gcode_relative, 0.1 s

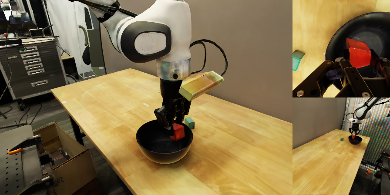R 581 -169 79, 1 -2 -100, -99 -17 -1, 32. Camera 275 -526 409, 46 78 -43, 84 -54 -6

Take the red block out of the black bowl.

G91 G1 X1.5 Y-5.8 Z5.7 A0.1 B0.1 C-3.8 S0.5
